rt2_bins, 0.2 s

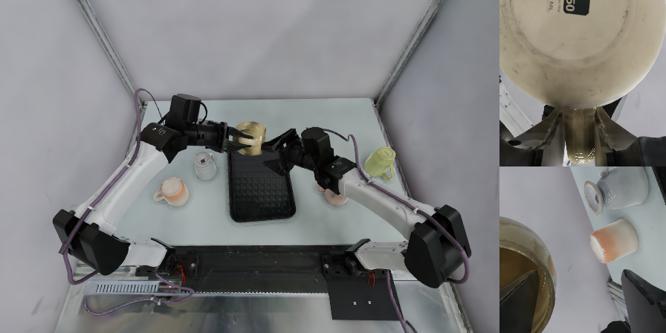R 303 -19 218, 60 66 -45, -35 -30 -89, 62. L 282 35 318, 32 -79 -52, 70 -17 69, 17. Camera -119 12 854, 51 2 -86, 1 -100 -2

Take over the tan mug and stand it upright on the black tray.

0 126 134 124 127 129 130 80 128 128 128 128 128 128 255
